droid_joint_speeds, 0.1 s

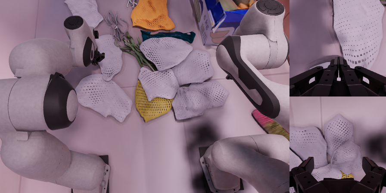R joints 1 -40 -1 -153 -1 113 46, 334 -305 303, -1 0 -100, -100 -1 1, 85. L joints -18 6 13 -140 -2 149 -46, 501 259 124, 6 0 -100, -4 -100 0, 1. Camera -43 40 1074, 34 -1 -94, -7 -100 -1

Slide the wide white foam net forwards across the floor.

[0.00, 0.00, 0.00, 0.00, 0.00, 0.00, 0.00, 0.00, -0.04, -0.17, -0.03, -0.31, 0.05, 0.11, -0.16, 1.00]
